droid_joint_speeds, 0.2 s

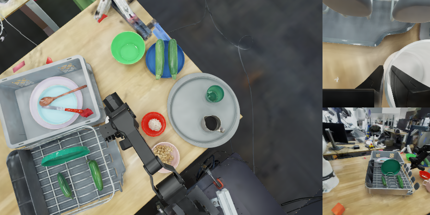R joints -4 133 108 -60 -23 -78, 470 32 95, 10 38 -92, 97 -26 0, 5. Camera 331 -94 1054, 9 -8 -99, -65 -76 0

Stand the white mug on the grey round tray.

[0.00, -0.14, 0.42, -0.54, 0.00, 0.01, 1.00]
